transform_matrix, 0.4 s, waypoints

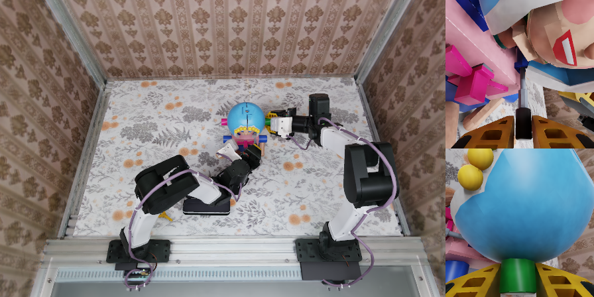R 406 -133 155, 37 86 -36, 70 0 71, 24. L 328 -84 102, 87 -45 -19, -2 -43 90, 11. Camera -154 6 958, 49 2 -87, 0 -100 -3
right matrix: -0.607 0.705 0.367 0.406 0.515 -0.004 0.857 -0.133 0.606 0.709 -0.361 0.155; gripper: 0.024
left matrix: 0.488 -0.019 0.872 0.328 0.786 -0.425 -0.449 -0.084 0.380 0.905 -0.193 0.102; gripper: 0.011

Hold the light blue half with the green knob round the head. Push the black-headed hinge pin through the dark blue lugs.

right matrix: -0.607 0.705 0.367 0.406 0.515 -0.004 0.857 -0.133 0.606 0.709 -0.361 0.154; gripper: 0.000
left matrix: 0.499 -0.016 0.866 0.336 0.796 -0.386 -0.466 -0.083 0.342 0.922 -0.180 0.102; gripper: 0.000
